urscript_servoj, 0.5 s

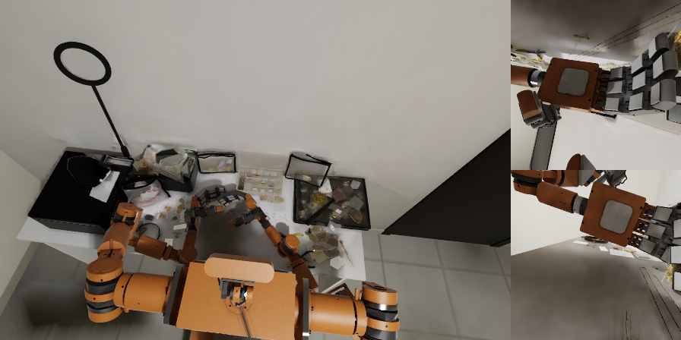R joints 112 -95 -122 -65 -63 -9 142, 399 112 102, -69 71 -13, -51 -36 78, 112, tips -128 -32 146, -221 -158 111, -198 -190 109, -170 -215 96. L joints -134 -69 18 103 38 -99 -19, 442 159 145, 0 -99 16, 55 -13 -82, 114, tips -132 42 141, -207 170 112, -182 201 109, -154 226 96. Camera -89 -36 1356, 53 4 -85, 10 -99 2
servoj([1.9477, -1.6649, -2.1237, -1.1398, -1.0996, -0.1582, 2.4757]) # right
rq_move(4) # right
set_thumb([-0.128, -0.032, 0.146]) # right
set_index([-0.221, -0.158, 0.111]) # right
set_middle([-0.198, -0.190, 0.109]) # right
set_ring([-0.170, -0.215, 0.096]) # right
servoj([-2.3398, -1.2128, 0.3136, 1.8063, 0.6708, -1.7202, -0.3286]) # left
rq_move(14) # left
set_thumb([-0.132, 0.042, 0.141]) # left
set_index([-0.207, 0.170, 0.112]) # left
set_middle([-0.182, 0.201, 0.109]) # left
set_ring([-0.154, 0.226, 0.096]) # left

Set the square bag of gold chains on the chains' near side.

rq_move(5) # right
set_thumb([-0.128, -0.033, 0.146]) # right
set_index([-0.221, -0.158, 0.112]) # right
set_ring([-0.170, -0.216, 0.095]) # right
servoj([-2.3371, -1.2171, 0.3191, 1.7989, 0.6717, -1.7116, -0.3313]) # left
rq_move(15) # left
set_thumb([-0.131, 0.042, 0.141]) # left
set_index([-0.208, 0.171, 0.111]) # left
set_middle([-0.183, 0.201, 0.109]) # left
set_ring([-0.154, 0.226, 0.095]) # left
